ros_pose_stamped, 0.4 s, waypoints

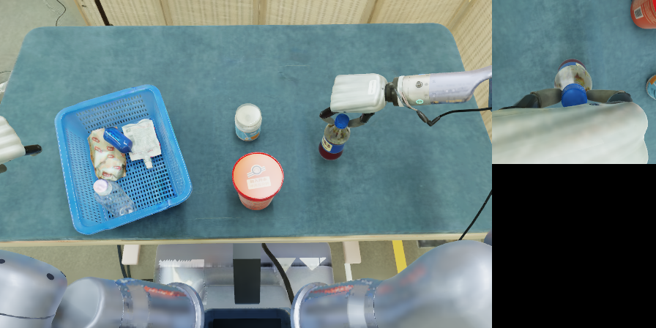R 412 -217 172, -9 1 -100, 17 99 0, 29, tips -1 99 114, -14 125 142, -21 84 90, -36 87 74, -51 84 64. L 297 469 205, 7 5 -100, 53 -85 0, 50, tips 11 89 125, 30 132 147, 29 83 90, 42 89 75, 56 85 62. Camera -17 8 841, 43 -1 -90, 0 -100 1
right_pose: {position: {x: 0.4119, y: -0.2174, z: 0.1715}, orientation: {x: -0.085, y: -0.995, z: -0.002, w: 0.043}}
right_gripper: {position: 0.0288}
right_thumb: {thumb_x: -0.0008, thumb_y: 0.0990, thumb_z: 0.1143}
right_index: {index_x: -0.0145, index_y: 0.1252, index_z: 0.1416}
right_middle: {middle_x: -0.0214, middle_y: 0.0841, middle_z: 0.0905}
right_ring: {ring_x: -0.0356, ring_y: 0.0867, ring_z: 0.0740}
right_little: {little_x: -0.0514, little_y: 0.0836, little_z: 0.0637}
left_pose: {position: {x: 0.2969, y: 0.4686, z: 0.2046}, orientation: {x: -0.961, y: -0.273, z: -0.043, w: 0.014}}
left_gripper: {position: 0.0504}
left_thumb: {thumb_x: 0.0110, thumb_y: 0.0891, thumb_z: 0.1248}
left_index: {index_x: 0.0297, index_y: 0.1318, index_z: 0.1475}
left_middle: {middle_x: 0.0287, middle_y: 0.0827, middle_z: 0.0901}
left_ring: {ring_x: 0.0424, ring_y: 0.0886, ring_z: 0.0751}
left_little: {little_x: 0.0563, little_y: 0.0846, little_z: 0.0618}

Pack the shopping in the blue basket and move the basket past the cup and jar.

right_pose: {position: {x: 0.4133, y: -0.2159, z: 0.1938}, orientation: {x: -0.086, y: -0.996, z: -0.004, w: 0.040}}
right_gripper: {position: 0.0000}
right_thumb: {thumb_x: -0.0008, thumb_y: 0.0989, thumb_z: 0.1144}
left_pose: {position: {x: 0.2968, y: 0.4686, z: 0.2045}, orientation: {x: -0.961, y: -0.273, z: -0.042, w: 0.014}}
left_gripper: {position: 0.0576}
left_thumb: {thumb_x: 0.0109, thumb_y: 0.0892, thumb_z: 0.1247}
left_index: {index_x: 0.0297, index_y: 0.1313, index_z: 0.1474}
